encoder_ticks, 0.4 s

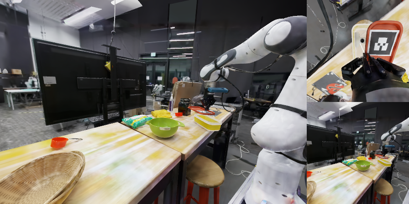R joints -17 -11 -14 -126 -2 116 -2, 424 -262 141, 1 1 -100, 47 88 1, 11. Camera -15 610 341, 79 -59 -17, -60 -80 3
1852,1924,1891,618,2023,3366,2028,11

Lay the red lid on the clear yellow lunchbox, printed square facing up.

1852,1919,1890,618,2017,3356,2025,0
